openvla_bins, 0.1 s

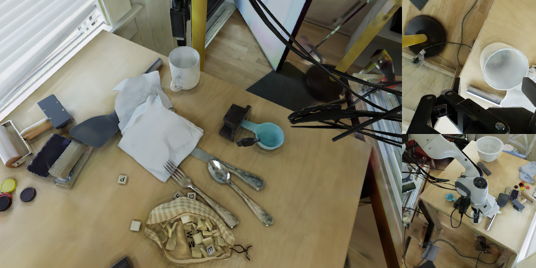R -42 -253 562, 1 44 90, -8 90 -43, 89. Camera 535, 0 -45 -89

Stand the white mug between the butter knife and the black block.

128 128 128 128 128 128 255
